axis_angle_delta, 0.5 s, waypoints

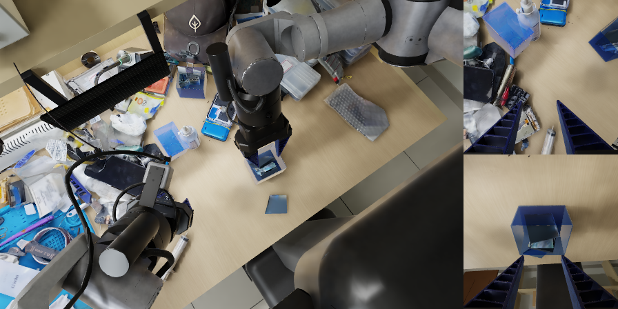R 238 18 88, -34 5 -94, -12 -99 -1, 55. L 271 253 121, 35 -35 -87, -71 -71 0, 51. Camera 144 183 732, 22 -15 -96, -55 -84 0

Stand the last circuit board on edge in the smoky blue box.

right position: -2.2 0.6 0.2; rotation: 0.03 -0.21 0.98 32.3; gripper: 5.5
left position: 0.0 0.0 0.0; rotation: -0.70 -0.70 0.18 0.1; gripper: 5.1
